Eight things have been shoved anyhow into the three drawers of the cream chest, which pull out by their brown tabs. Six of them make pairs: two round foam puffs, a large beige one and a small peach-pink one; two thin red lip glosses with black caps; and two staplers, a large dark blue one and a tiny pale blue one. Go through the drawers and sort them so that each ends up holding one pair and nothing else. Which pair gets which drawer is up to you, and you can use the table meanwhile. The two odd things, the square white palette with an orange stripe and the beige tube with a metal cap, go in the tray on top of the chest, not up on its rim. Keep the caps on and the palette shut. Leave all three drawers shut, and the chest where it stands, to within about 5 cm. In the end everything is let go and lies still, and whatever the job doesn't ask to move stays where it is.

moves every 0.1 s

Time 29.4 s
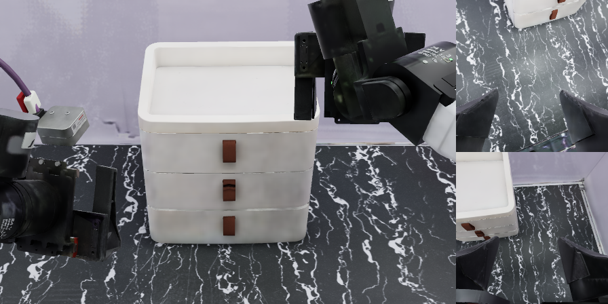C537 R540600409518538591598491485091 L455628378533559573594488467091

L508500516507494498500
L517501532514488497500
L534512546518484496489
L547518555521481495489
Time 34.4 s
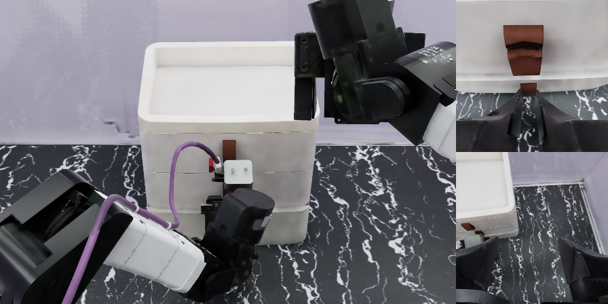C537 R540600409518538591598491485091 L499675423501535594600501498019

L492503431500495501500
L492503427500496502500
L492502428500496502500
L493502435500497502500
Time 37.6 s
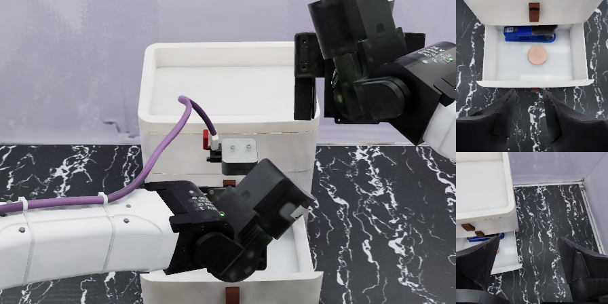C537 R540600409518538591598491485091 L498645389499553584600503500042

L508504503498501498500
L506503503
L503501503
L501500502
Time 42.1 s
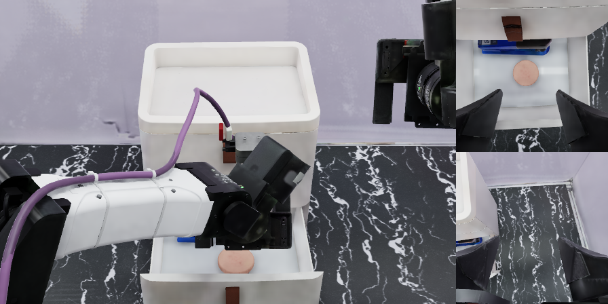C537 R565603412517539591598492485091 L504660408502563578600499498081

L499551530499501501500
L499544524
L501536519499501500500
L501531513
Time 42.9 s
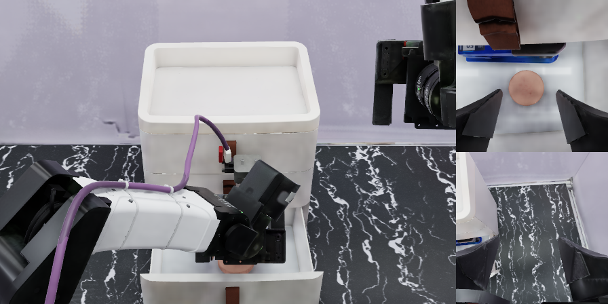C537 R565604412518539590598491485091 L503674414502564577600500498081

L497524504
L497519504
L497517505
L497516505
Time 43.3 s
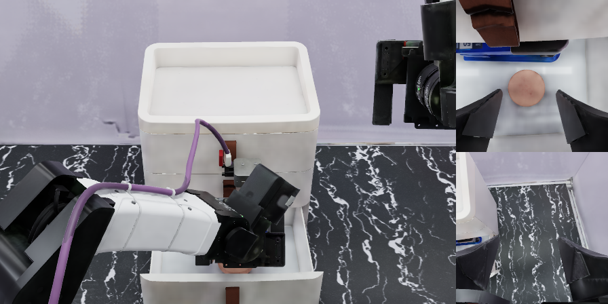C537 R565604412518539590598491485091 L503676414502564577600500498081

L497517504
L497516503498500502495
L498512501499500502495
L500504501499501501491
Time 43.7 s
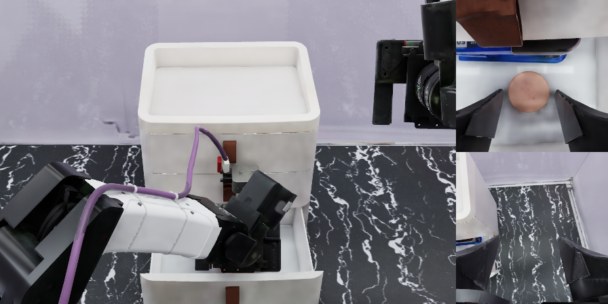C537 R565604412518539590598492485091 L502680415501565576600501498076

L501499500500501500491
L501499500500500500491
L500499500500500501491
L500499500500500501491
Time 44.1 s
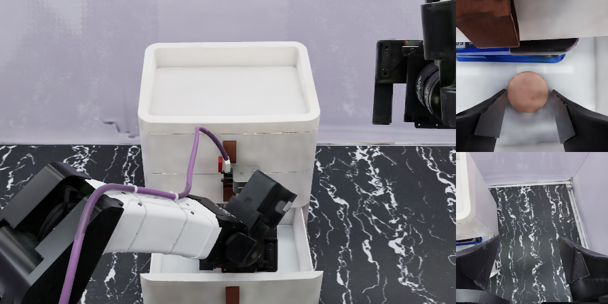C537 R565604412518539590598492485091 L502680415501565576600501498064

L500499500500500501491
L500499500500500500491
L500499500500499500491
L500499500500499500491
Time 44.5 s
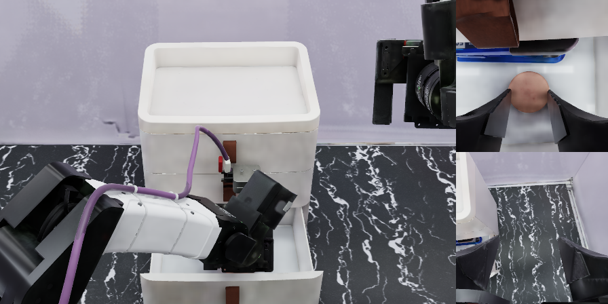C537 R565604412518539590598492485091 L502680415501565576600501498053

L500499500500499500491
L499499500500499500492
L499499500500499500495
L499500500500499500506
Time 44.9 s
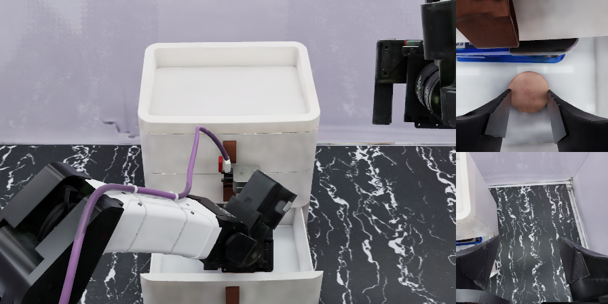C537 R565604412518539590598492485091 L502680415501565576600501498052

hold
hold
L499494495499500501500
L498489489498500502500
L497482485498500503500
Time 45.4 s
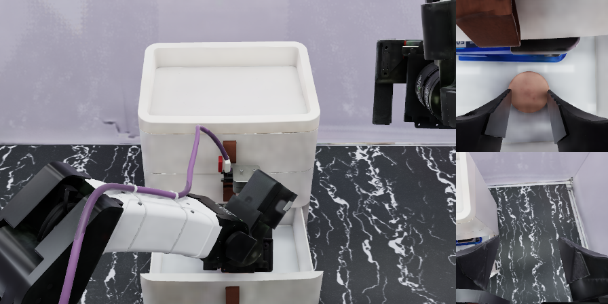C537 R565604412518539590598492485091 L502680415500566575600502498052

L495475482498499503500
L494457473498500503500
L496438468499500502500
L505422472503501497500
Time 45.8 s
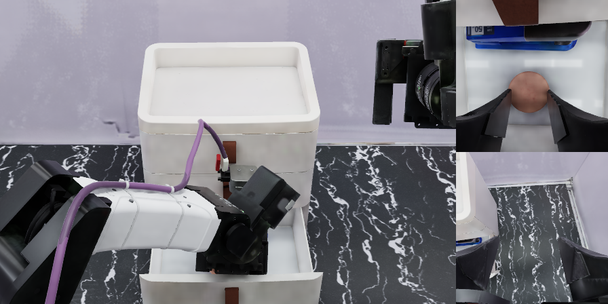C537 R565604412518539590598492485091 L499674409495569572600508499052

L515414475506502493500
L513433486507501492500
L505459492505500495500
L499480495503499498500
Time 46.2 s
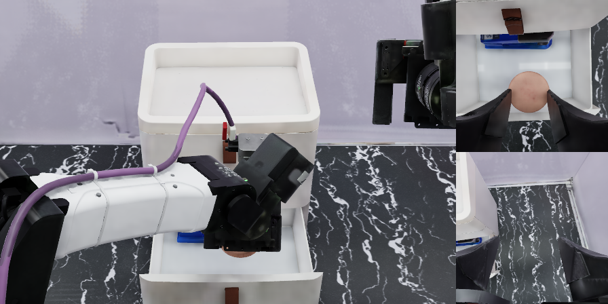C537 R565604412517539590598492485091 L503658404500567575600503497052

L499488496
L501487498503499497500
L502486499503500497500
L502486499503500497500
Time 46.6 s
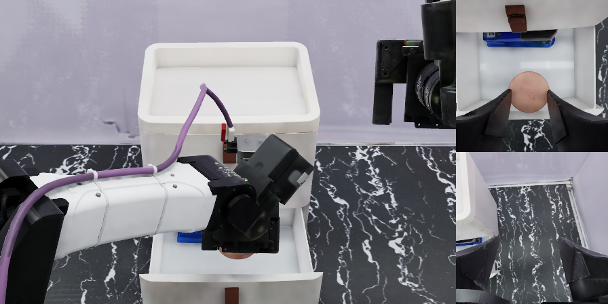C537 R565604412517539590598492485091 L502658404499567574600504498052

L502487499503500497500
L502489499502500497500
L501494500
hold
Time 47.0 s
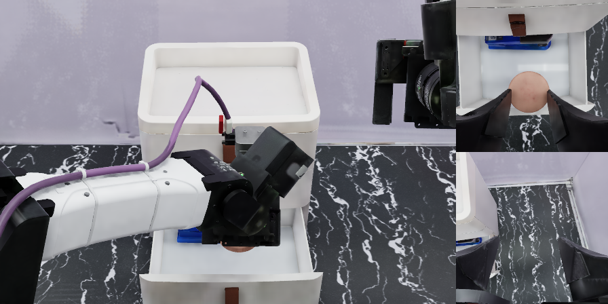C537 R565604412517539590598492485091 L503654404501565576600501498052

L501504501
L500505501
L500504501
L500505501
L500504501
L500504501
L500504500
L500504500
L500504500
L485506498500501501500
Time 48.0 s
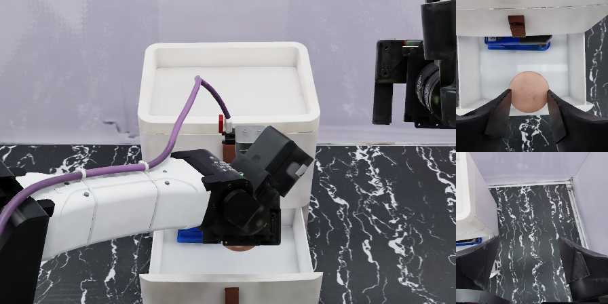C537 R565604412517539590598492485091 L503654404501565576600500498052

L469507496500502500500
R490505502503501501500 L444505490499504501500
R479509504505501502500 L428490489501505498500
R461523505506500503491 L423477490503505496500
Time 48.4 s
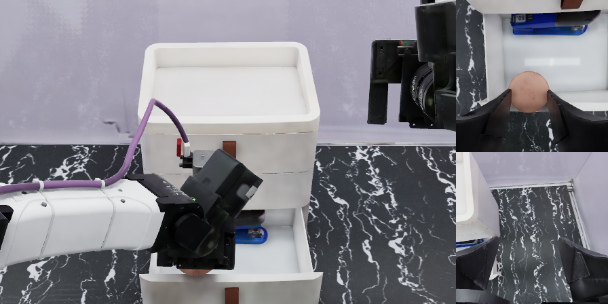C537 R561604412517537591599492485090 L483661399498568573600505499052

R447538505506499504491 L425475489504507496500
R440547505505499505487 L428481488503508497500
R438549506505500506493 L427490486501508499500
R438547506505500506489 L436493488501506500500
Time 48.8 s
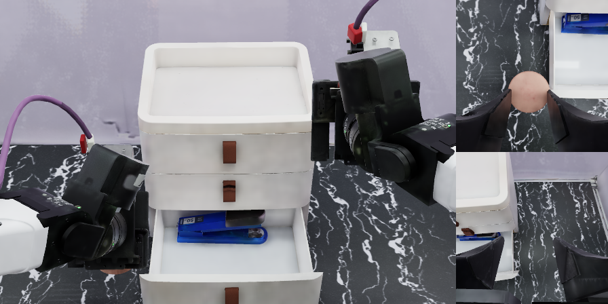C537 R541619413509537593600494492076 L455656395499566575600501501052

R439546505506500506494 L446492491501505500500
R440545504505500506490 L472492497502505500500
R441546503505500506494 L490494500502505500500
R446544502504500505491 L503497501501505500500
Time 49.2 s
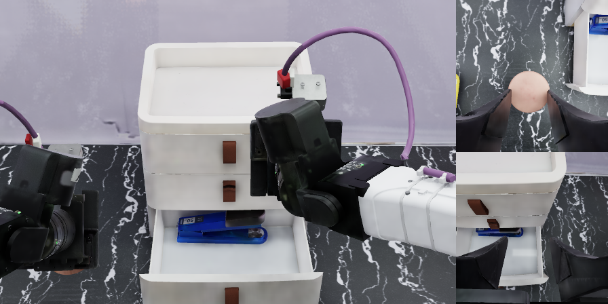C537 R520633414503535593600496498065 L443654393498565576600501502052

R451544500503500504494 L506498501500505500500
R460539499502500503493 L505498501500504500500
R465534499502500503500 L505498501501504500500
R473528499502501502495 L505498501501504500500
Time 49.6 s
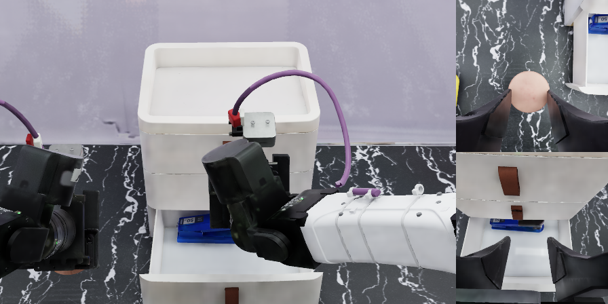C537 R506647413500536593600497502057 L443654393498565576600501502052

R478523498501501501500 L505498501501504500500
R487512499 L504499501500503499500
R493502500502502502500 L504499501
R497495502503502503500 L503499500
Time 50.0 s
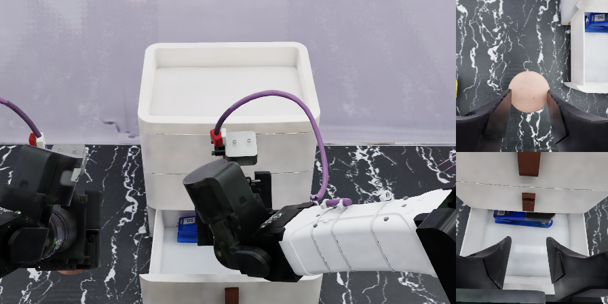C537 R502653412499538593600495503054 L444654393501565576600500499052

R499493502503503503500
R499495501503502503500
R500495501503502502500
R500496500502502502500
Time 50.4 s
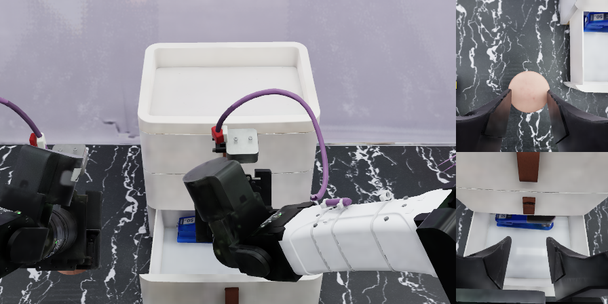C537 R502652413499536593600497502054 L445654393501565576600500499052

hold
hold
hold
hold
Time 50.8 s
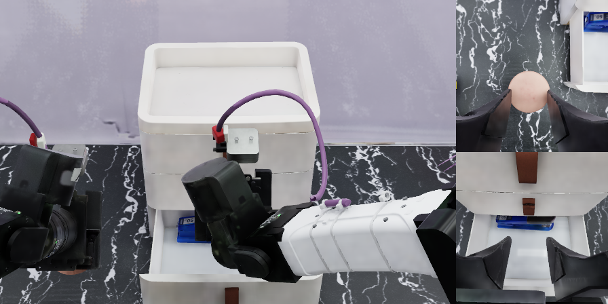C537 R502651413500535594600498501054 L445654393501565576600500498052

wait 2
R499504514500499500500
R497506528501498500500
R497510537
R499514540499498499500
R501512534498498498494
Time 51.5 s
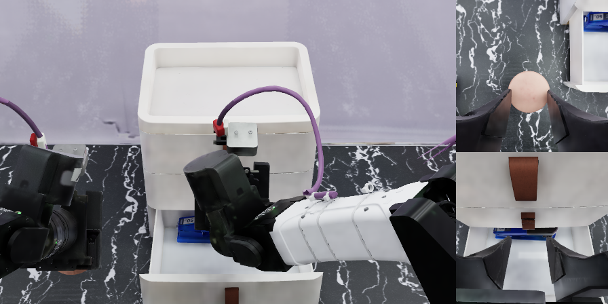C537 R502654422502534594600499499054 L445654393501565576600500498052

R499507529499498498494
R498503519499497498493
R499504511499497498500
R500505506498497498500
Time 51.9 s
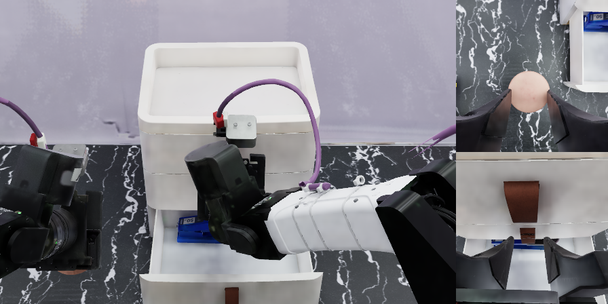C537 R502654426502534594600499498046 L445654393501565576600500498052

R500504505499497498500
R500504505499497498494
R500504505498497498494
R500504504499498499488
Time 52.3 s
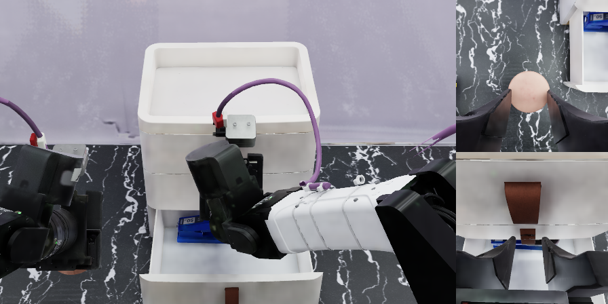C537 R502655427501534594600499499040 L445654393501565576600500498052

R500503503499498499488
R500502501499499499488
R500501500500499500488
R500500500500500500488
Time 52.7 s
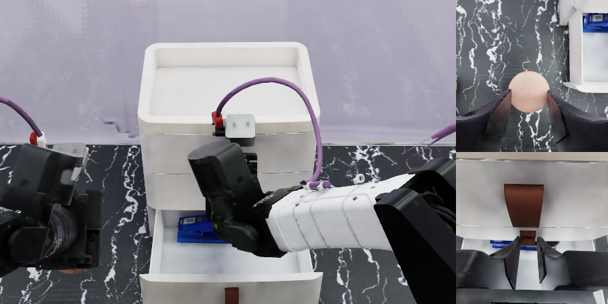C537 R501656428499535594600498501022 L445654394501565576600500498052

R500500500500500500488
R502500500500501500489
R502500500500501500494
R502500500500501499494
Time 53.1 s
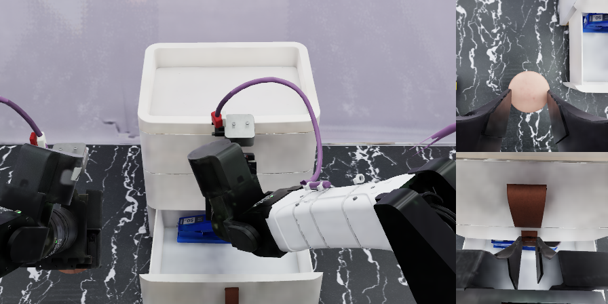C537 R501656428499535594600498502020 L445654394501565576600500498052

R504502483500502499494
R506503466500504499504
R508504446500504499500
R511505430499505498500
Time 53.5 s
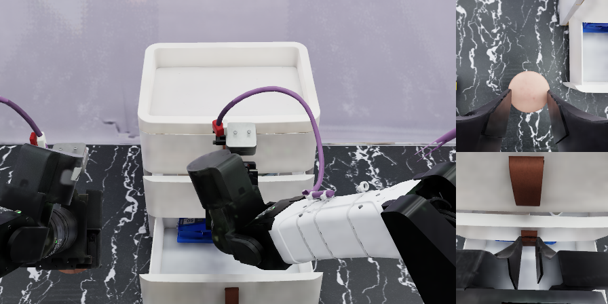C537 R501656420499534594600499501020 L445654394501565576600500498052

R512504424499505497500
R512504425499505497500
R511503431499504497500
R510502437499503497500
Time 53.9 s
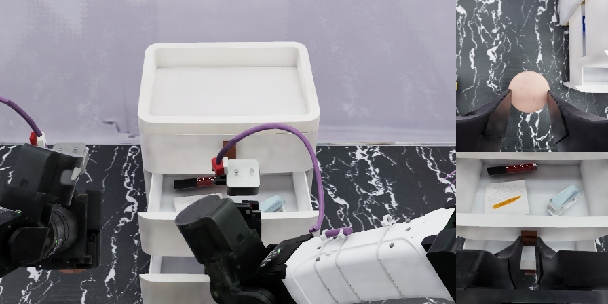C537 R501655400500534594600499500020 L445654394501565576600500498052

R508501448499502498500
R506500457499501498500
R505499471500500498500
R504498481500499499500
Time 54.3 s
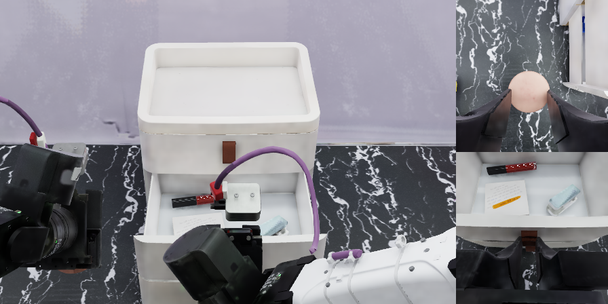C537 R501655390501535594600499500020 L445654394501565576600500498052

R504498487
R504498489
R504498489500499499523
R504498489500499499523
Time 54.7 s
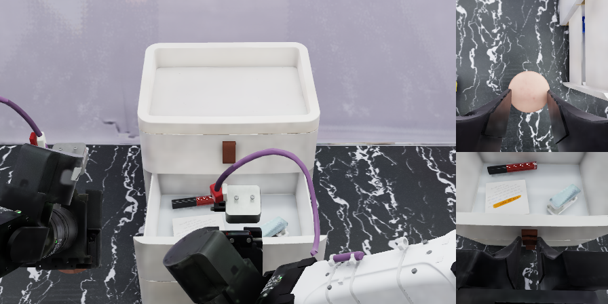C537 R501655389500535594600499501032 L445654394501565576600500499052

R504498491500499499519
R505500497
R505502500
R504504501
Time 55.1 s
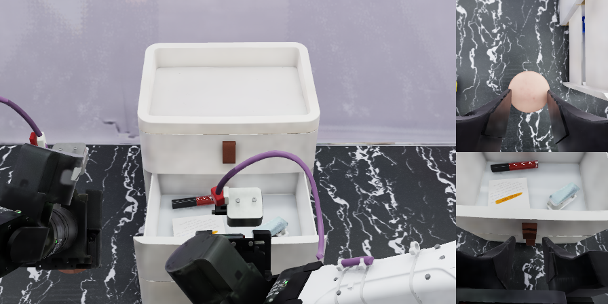C537 R501654387499535594600499502042 L445654394501565576600500499052

R503503502
R507505487497501496500
R511506471495501492500
R512486476487500492500
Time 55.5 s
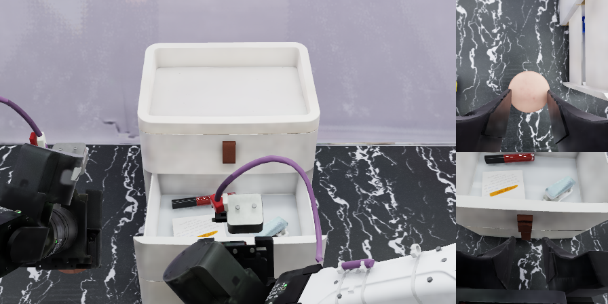C537 R503656383501538593600493502042 L445654394501565576600500499052

R510463488482499493500
R505437509481501498500
R502426519481501503500
R499439519485501504500
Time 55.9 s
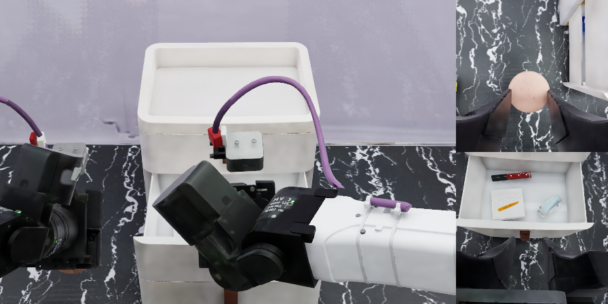C537 R503634387502547588600495500042 L445654394501565576600500499052

R495456518488500504500
R493487510490499501500
R493507504491498499500
R496514498493497498500
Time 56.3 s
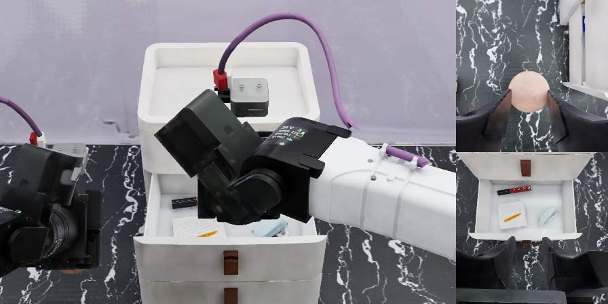C537 R503625391503552586600497499042 L445654394501565576600500499052

R495510499495498500500
R494507501496498502500
R493506501497498502500
R494505502497499502500
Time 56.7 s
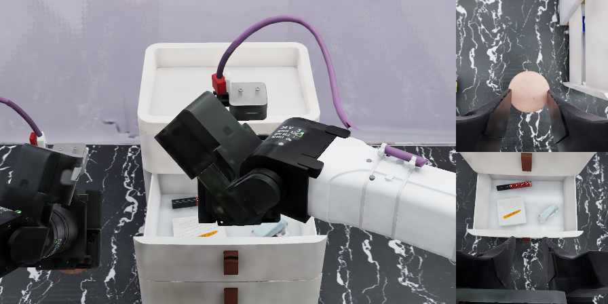C537 R503626390501554584600496501042 L445654394501565576600500499052

R495503502
R496500502
R498496501
R499494501
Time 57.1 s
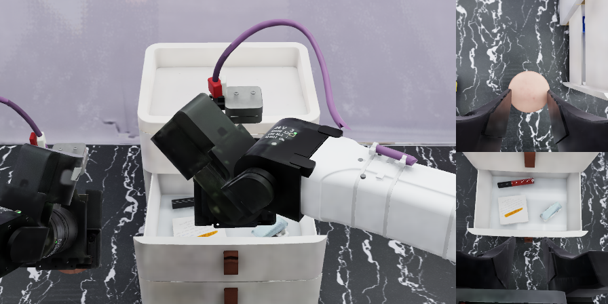C537 R502628391501556583600497501042 L445654394501565576600500499052

R500496501
R501497501
R501497500
R501498500
R500498500
R501498500
R501498500
R501498500
R501498500
R501498500
R501498500
R500498500
R491503506497496501513
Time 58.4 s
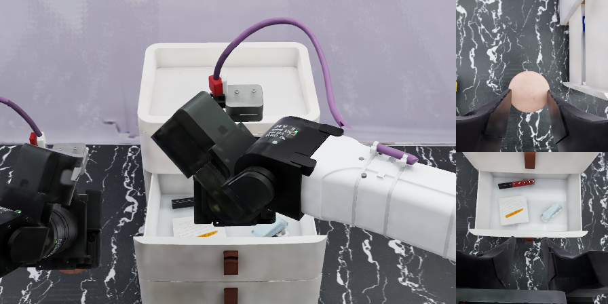C537 R502627391501556583600497501044 L445654394501565576600500499052

R482507513493491502513
R472516526489488502532
R465529536485486500523
R468538536486488498529
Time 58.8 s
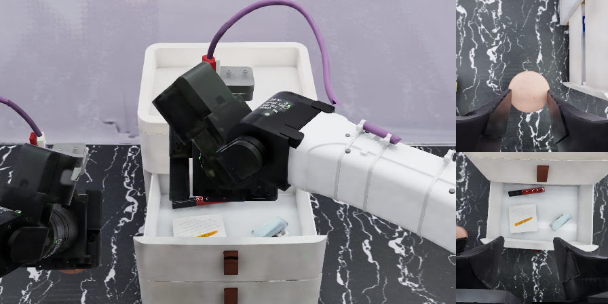C537 R496628400494560579600503505078 L445654394501565576600500499052

R474539531488490497514
R485528515491492497509
R490515505494493498500
R493508499496495498500
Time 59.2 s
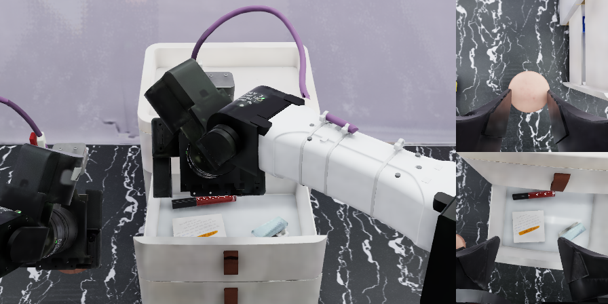C537 R492634407491566575600503509090 L445654394501565576600500499052

R495508497497495498500
R496509498497496497500
R496512498497496497500
R497511498497497497500
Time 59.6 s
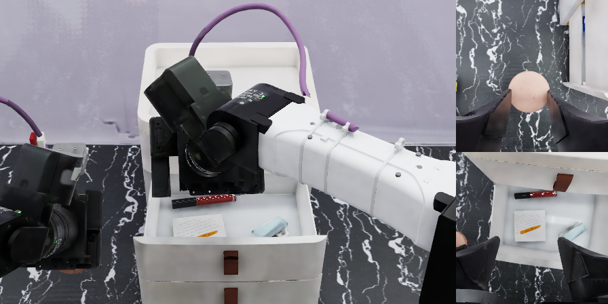C537 R491635406490567574599503511090 L445654394501565576600500499052

R498509499498498498500
R499505499
hold
hold
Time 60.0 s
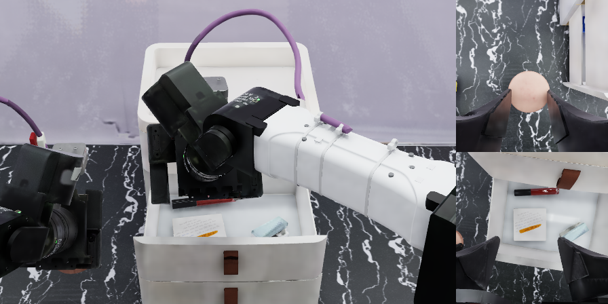C537 R491637406490568572599501513090 L445654394501565576600500499052

hold
R495508507502500502500
R491517513504500503500
R490528519504500503500
R492538522
R495538525501501501500
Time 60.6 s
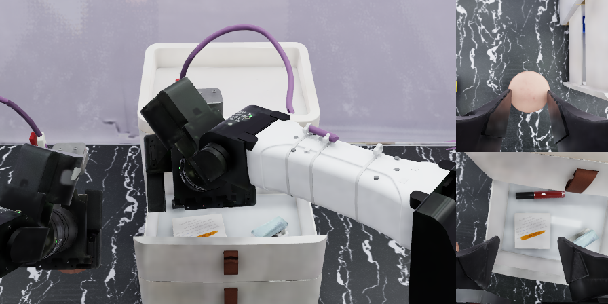C537 R489644409489567573599502513090 L445654394501565576600500499052

R497536526
R497529523
R498526518501500501500
R498522512
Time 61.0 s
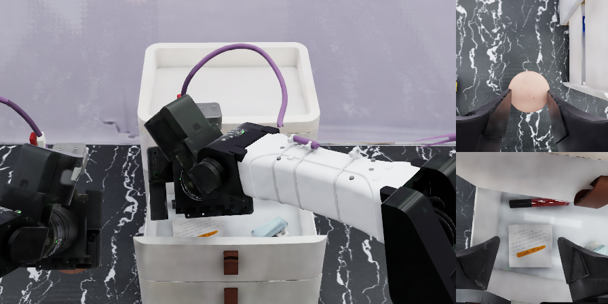C537 R489653415490567573599502513090 L445654394501565576600500499052

R499520508
R500519505
R501519504
R501519503
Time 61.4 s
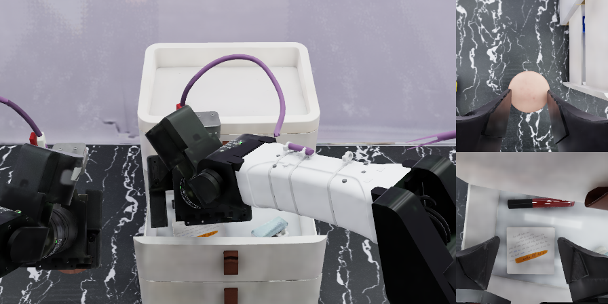C537 R488657416489567573599502513090 L445654394501565576600500499052

R502520503500501500500
R502516502
R502512502
R503509502
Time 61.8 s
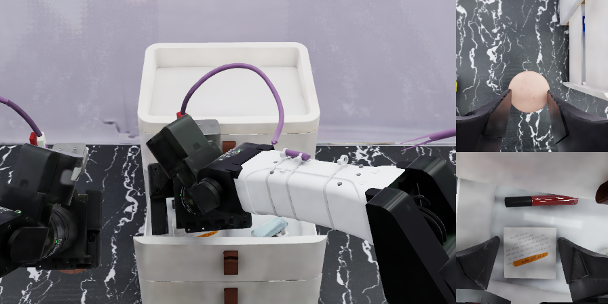C537 R489660416489567573599501513090 L445654394501565576600500499052

R503507502
R502506502
R502506502
R502506502500501500472
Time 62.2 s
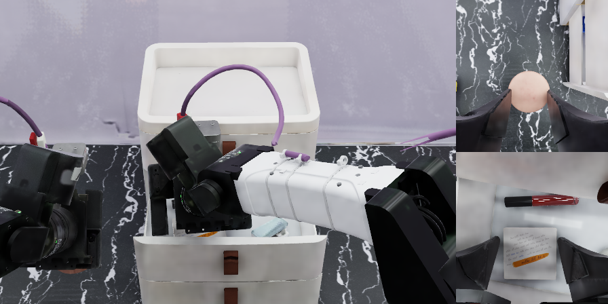C537 R489660416489567573599501513086 L445654394501565576600500499052

R503505502500501500472
R502504502500501500480
R502504501500501500485
R502504500499501499485
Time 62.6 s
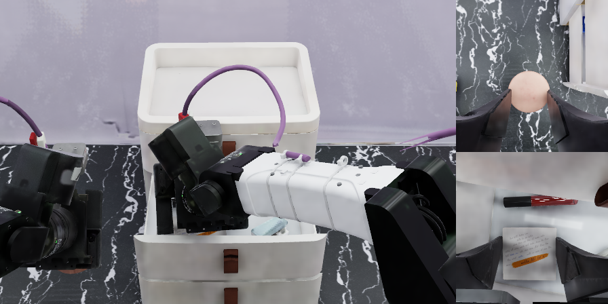C537 R489660417489567574599502513078 L445654394501565576600500499052

R502505499499501499485
R501504498
R501504498
R502499494498500498490
R502493491497500497490
R504486488496500496490
R505479486495500495490
